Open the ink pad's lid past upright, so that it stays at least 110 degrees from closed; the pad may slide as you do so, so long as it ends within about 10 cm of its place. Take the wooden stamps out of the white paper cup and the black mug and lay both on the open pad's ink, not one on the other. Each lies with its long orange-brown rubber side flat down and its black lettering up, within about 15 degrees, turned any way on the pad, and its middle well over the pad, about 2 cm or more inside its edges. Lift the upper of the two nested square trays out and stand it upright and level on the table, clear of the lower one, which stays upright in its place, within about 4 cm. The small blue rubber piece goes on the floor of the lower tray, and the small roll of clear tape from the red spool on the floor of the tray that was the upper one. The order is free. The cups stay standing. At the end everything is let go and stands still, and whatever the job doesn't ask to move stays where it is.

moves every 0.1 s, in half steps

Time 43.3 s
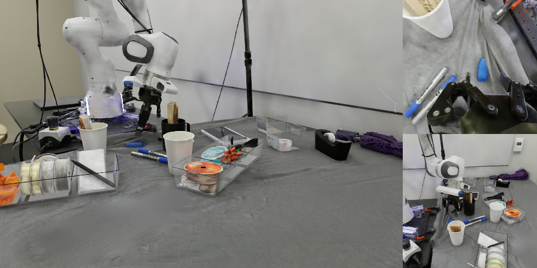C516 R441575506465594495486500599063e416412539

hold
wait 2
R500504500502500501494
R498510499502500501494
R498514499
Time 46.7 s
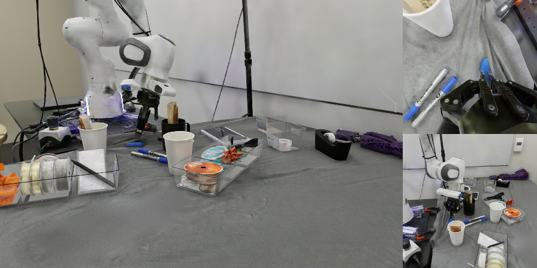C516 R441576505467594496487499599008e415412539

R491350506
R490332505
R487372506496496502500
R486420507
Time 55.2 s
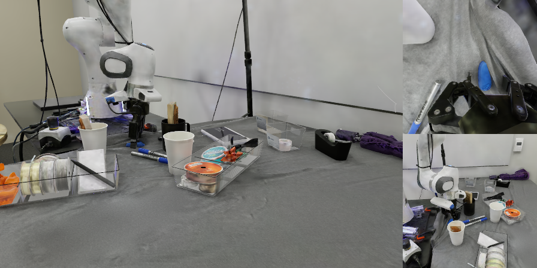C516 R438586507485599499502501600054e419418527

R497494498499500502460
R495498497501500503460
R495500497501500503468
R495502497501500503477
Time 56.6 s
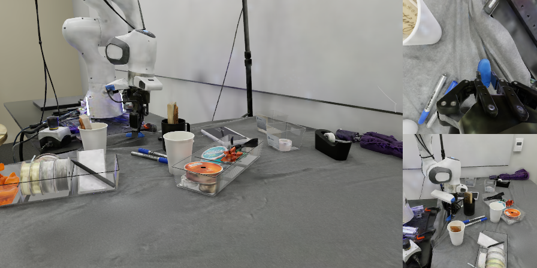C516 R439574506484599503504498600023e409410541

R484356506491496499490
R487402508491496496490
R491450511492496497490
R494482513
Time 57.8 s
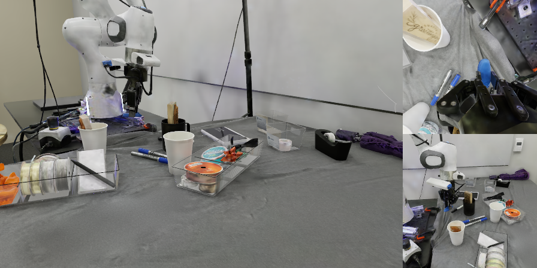C516 R437558507485599498502502600023e396405565

hold
hold
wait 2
R522484507501504498490
R545468515
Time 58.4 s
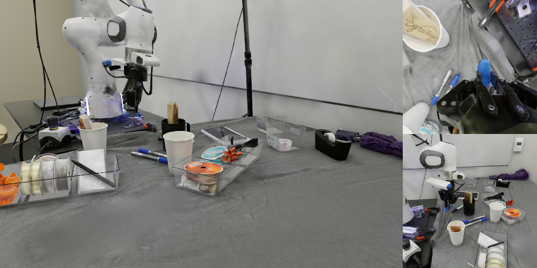C516 R438558508485599499503501600023e396405566

R570456521499506497490
R586448522498506496490
R594454525497508498490
R596464529498510499490
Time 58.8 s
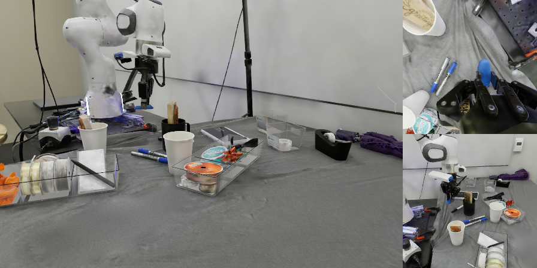C516 R449551512488599499505502600023e393406569

R597476530498510499490
R600484529500510500490
R602492530500510500490
R604500531502512501490
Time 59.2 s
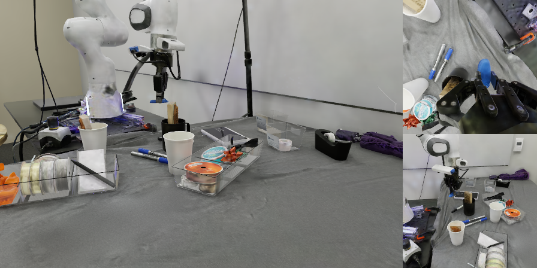C516 R462547516490599497508504600023e395406570

R608508532503512502490
R610512533504512500490
R611514534504512500490
R611516534506512502490
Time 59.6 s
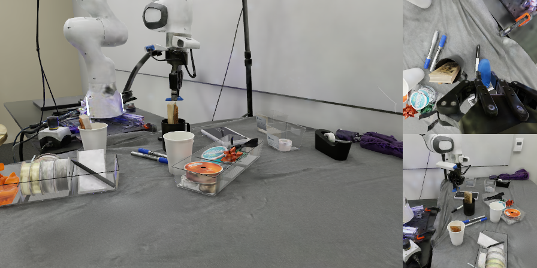C516 R475546520492600497512504599023e401406566

R612516537506512502490
R613518535504510500490
R613518535504510500490
R611518534503510502490
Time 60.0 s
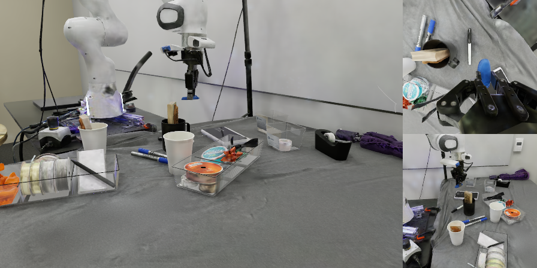C516 R490546526494600499516502599023e408407561

R611518531502510501490
R611520531501510503490
R611520531501510503490
R611520531502510501490
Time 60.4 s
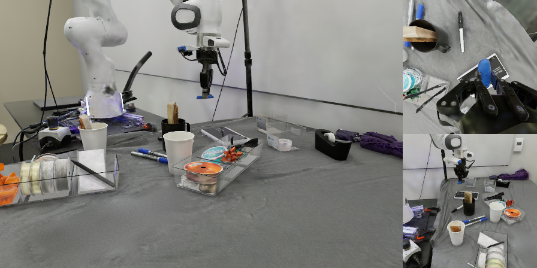C516 R503546530495600499520502598023e415409556

R614520531502508501490
R614522531502508501490
R614522531503510502490
R612524532503510502490
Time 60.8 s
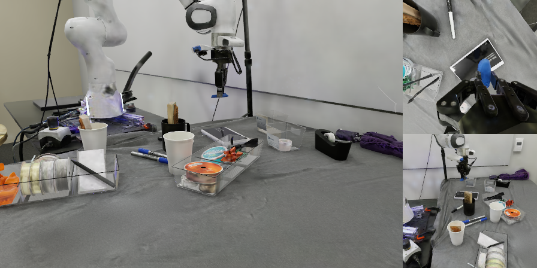C516 R517545535497600499523501597023e423412551

R612524532502510501490
R614524531502510501490
R614526531502510501490
R614526531501510503490
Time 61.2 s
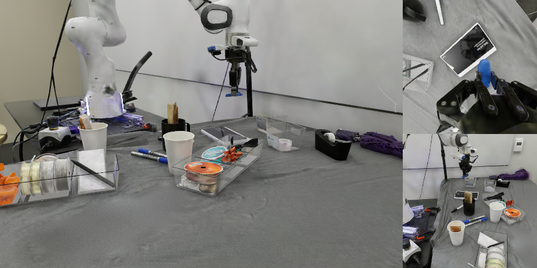C516 R531545540498600500526500596023e432416548

R613528528499510502490
R614530526499512502490
R613534524499512502490
R615536522499512502490
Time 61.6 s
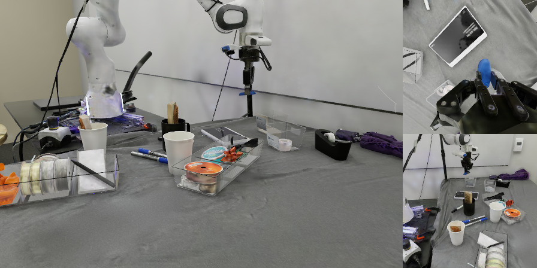C516 R545545546499600501530500595023e440422546

R613540521500512500490
R613544521500512500490
R586542511499510502490
R578546508498508503490
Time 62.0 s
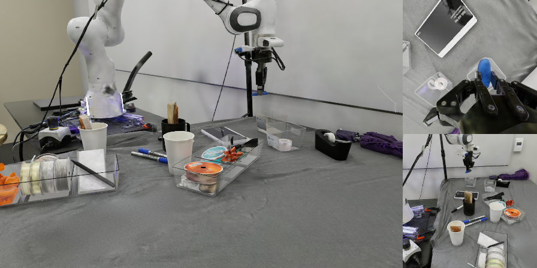C516 R558546550501600502533498594023e449429546

R572548506496508502490
R569548504496508502490
R557546504496508502490
R546552499496508502490
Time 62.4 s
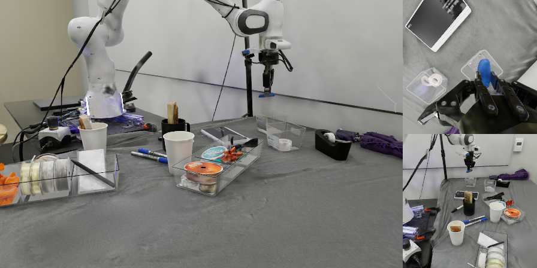C516 R565548553501600502534498594023e454434546

R537554495496508502490
R530556494496508502490
R526554493496506502490
R526552493496506502490
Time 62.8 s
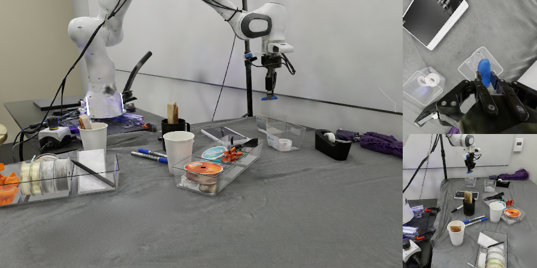C516 R568551553501600502535498594023e457437546

R526550493496506502490
R526550493497506501490
R522548493497506501490
R520544491496506502490
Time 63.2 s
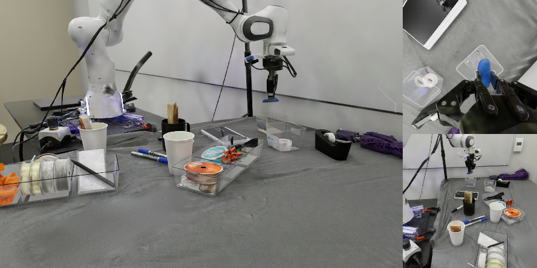C516 R569553553501600503536497593022e458439546

R517540492494506501490
R515536491494504501490
R513536492494504501490
R513534492496504502490
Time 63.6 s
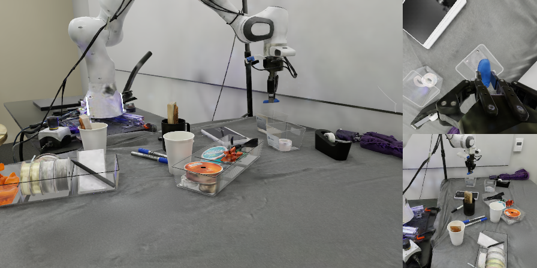C516 R570554554501600502536498593022e459440546

R512534489497506501490
R510532492
R508524495
R508512498
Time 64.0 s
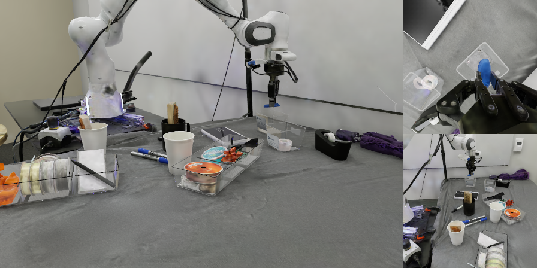C516 R570558552500600501538499593022e461443546

R506500502
R503494502
R500492500
R497494501
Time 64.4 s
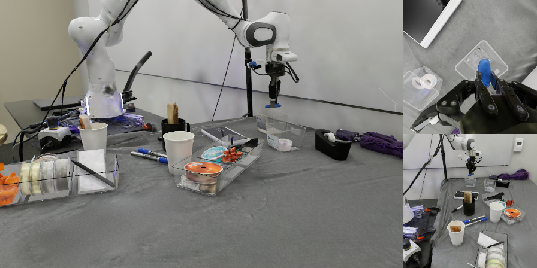C516 R572558552500600501538499593022e462444546

R496496500
R496498500
R496498500
R496498500
R496498500
R496498500
R496498500
R496498500
R496498500
R494498501
R494500501
R496500500
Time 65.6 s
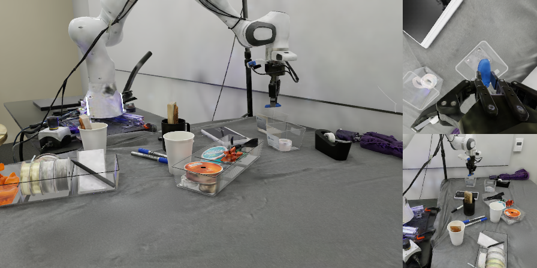C516 R571558552500600501538499593022e461443546

hold
hold
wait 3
R507518500
R513536499
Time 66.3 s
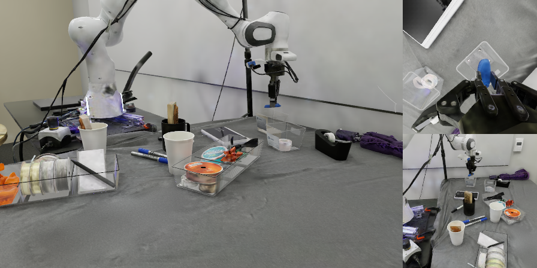C516 R571558552500600500538499593022e461443546

R517552499
R523566498
R523574501
R525574502
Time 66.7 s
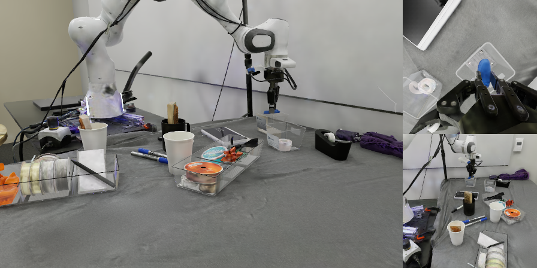C516 R570565551500600501539499592022e463446545

R527572503
R528570501
R526568500
R526570500
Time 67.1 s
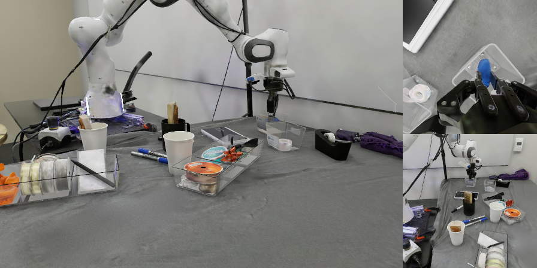C516 R570574552500600502539498592022e465451545

R526558500
R526546500
R527532499496498500514
R525524497496498500514
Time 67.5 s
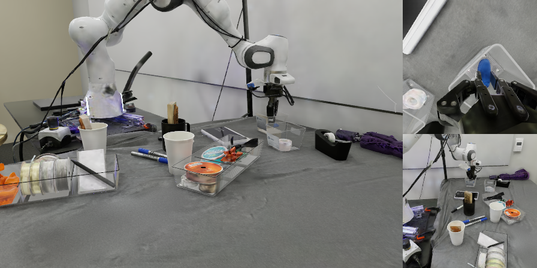C516 R571579552500600502538498592026e467454545

R524518499496498500514
R522516500497498501506
R520516499
R520516499
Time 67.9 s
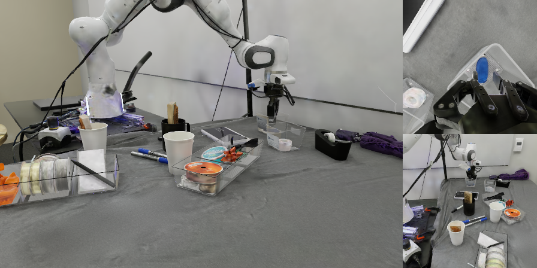C516 R571579552500600502538498592036e467455546

R510500499
R503480499
R498446499
R495414497
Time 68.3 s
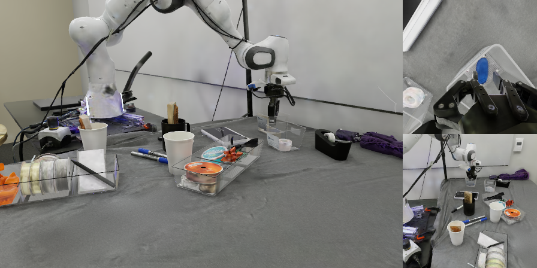C516 R572579552501600501538499593036e467454546

R492378497497500501532
R487354501499500502532
R482344505501500503529
R474342507502500504520
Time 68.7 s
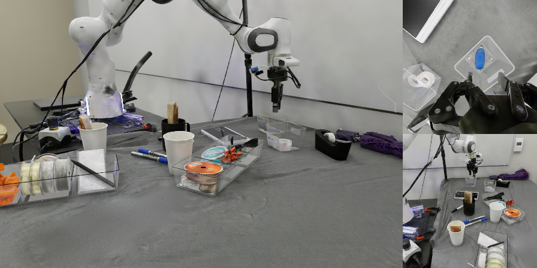C516 R575561551502600498537501593060e464447547

R471386508505500503512
R471432508505500503500
R471470508507500504500
R474492507507498504500
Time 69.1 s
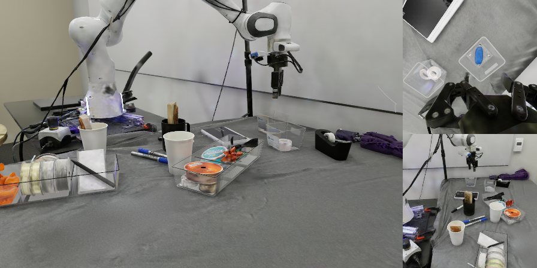C516 R573550551502600498538502592068e460441548

R478494507507498504500
R483490508507498504500
R487486506505500503500
R490486505
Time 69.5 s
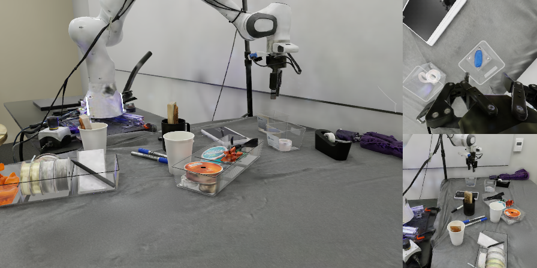C516 R572551552500600500538500593068e460440547

R493488503
R494494501
hold
hold
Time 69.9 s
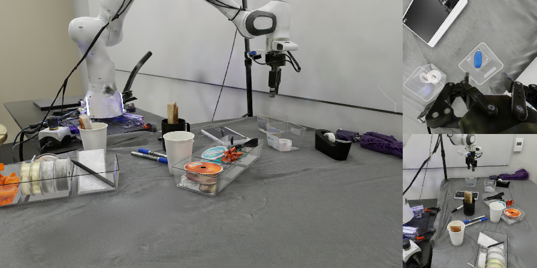C516 R571549552500600500538500593068e459439547

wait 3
R504500500
R504500500
hold
R504500500
R504500500
R504500500
R504500500
R504500500
R504500500
R504500500
R478506493503508492516
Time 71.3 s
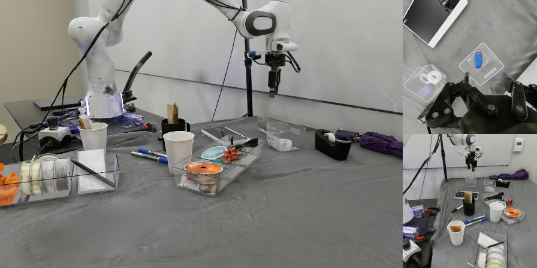C516 R571549552500600501538500593069e458439547

R452510486506518487516
R423514479509526482514
R399512472509532482505
R385508471510534480500
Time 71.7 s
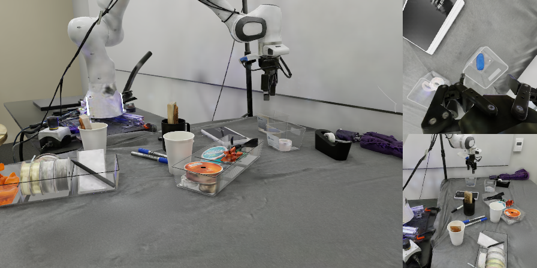C516 R565552549508600505548492588084e453433545

R378504475512534482500
R374502481512534482500
R376502482512534482500
R378502483514534483500
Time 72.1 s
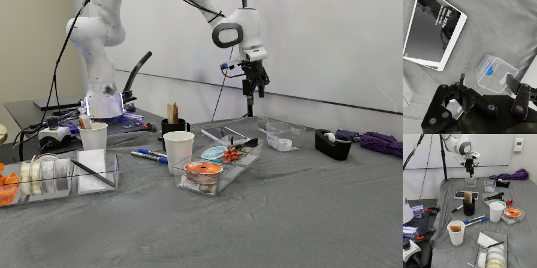C516 R551555545518598511560480577084e443425543

R379502484514532483500
R382502480514530483500
R384502477513530484500
R385502475513528484500
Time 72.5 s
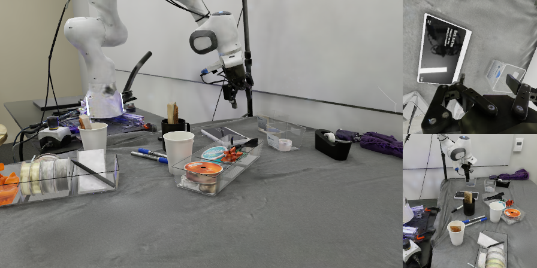C516 R537556542528595517571468563084e434420540

R388502475513528484500
R389504473513528484500
R390506471513528484500
R395514470511526486500
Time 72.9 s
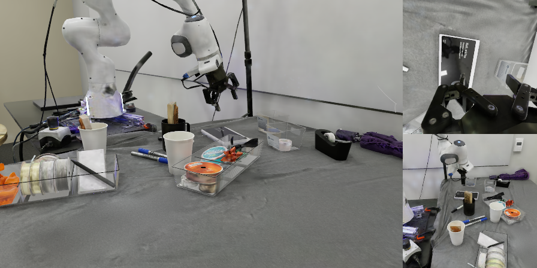C516 R522557538538591520577458548084e424418532

R405524474514524485500
R432542484513518487500
R458550494510512488500
R483550504508508491500
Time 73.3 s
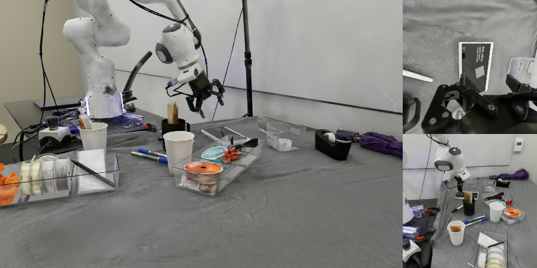C516 R510563534543588521579452538084e417422519

R499532509505504492500
R504528505502502494500
R507526500
R508526498496500495500
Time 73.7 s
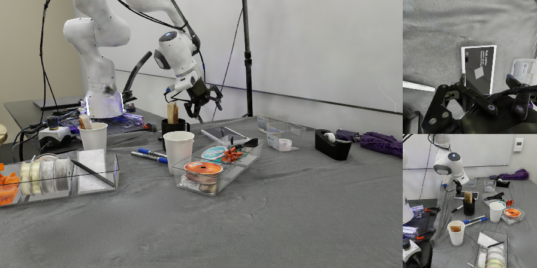C516 R509568536544587523579450535084e417428511

R509524497495498497500
R512522496496498495500
R514520493496498495500
R514518493496498495500
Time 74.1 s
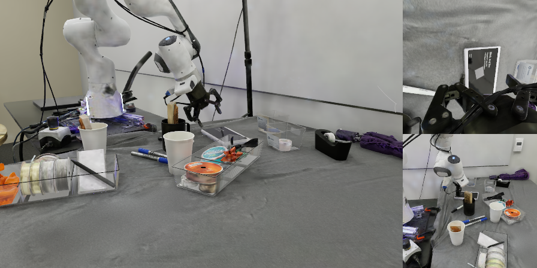C516 R508572536544587523579450535084e419432508

R514518493496498495500
R516512494493498496500
R516506494493500496500
R516502494493500496500
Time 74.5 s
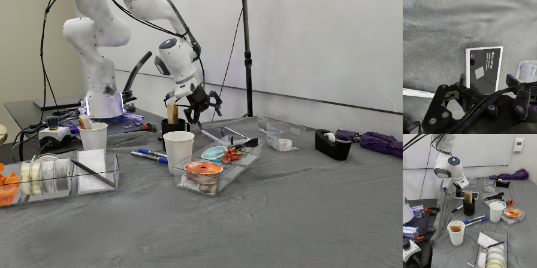C516 R509574536544587523579450535084e420434506

R513498494495498497500
R512498493
R510498492
R509498494
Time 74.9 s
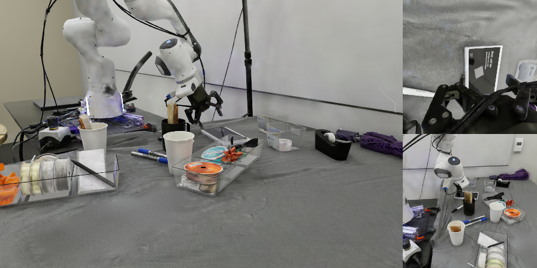C516 R510574536545587522579450536084e421434507

R505500496
hold
hold
hold
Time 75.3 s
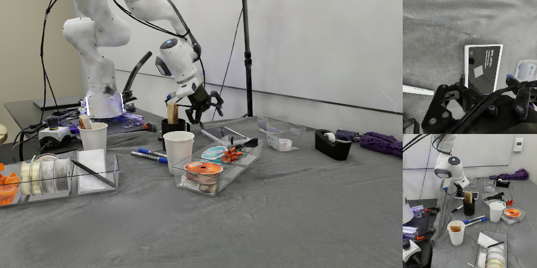C516 R510574535545587521578450538084e421434506

hold
R500506500
R500512500
R500514500
R502516501
R502518501
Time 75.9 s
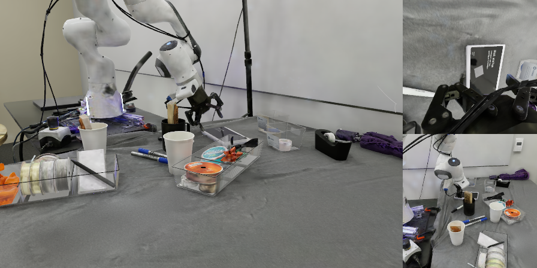C516 R510576535545587521578450537084e422436505

R502516501
R502516501
R502518501
R503516499
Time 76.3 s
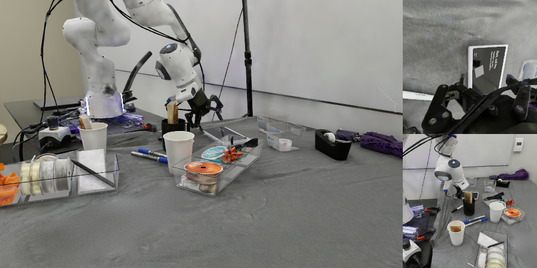C516 R510578535545587521579450536084e423438504

R504518500
R504518500
R504516500
R502518501
